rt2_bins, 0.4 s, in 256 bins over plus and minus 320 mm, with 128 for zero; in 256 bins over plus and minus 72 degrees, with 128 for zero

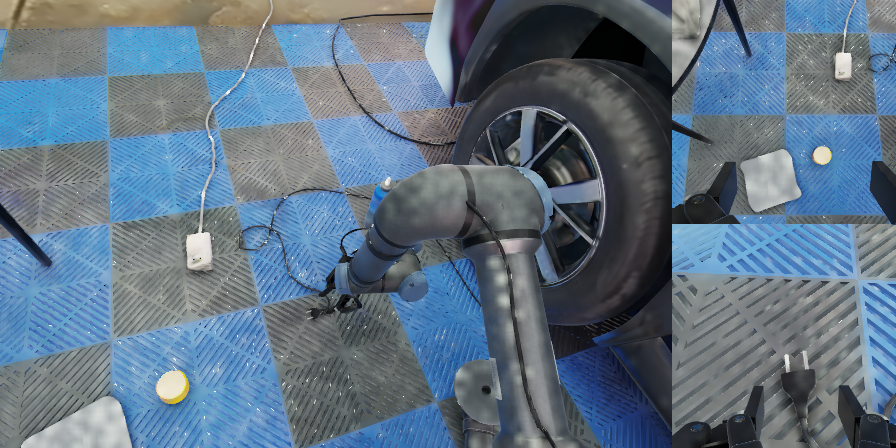R 523 -294 60, -6 68 -74, 100 9 0, 52. L 374 288 753, 45 -2 -89, 0 -100 3, 88. Camera 68 -6 1110, 54 -30 -78, -31 -94 15

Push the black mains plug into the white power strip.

0 128 131 123 131 128 132 104 128 128 128 128 128 128 0
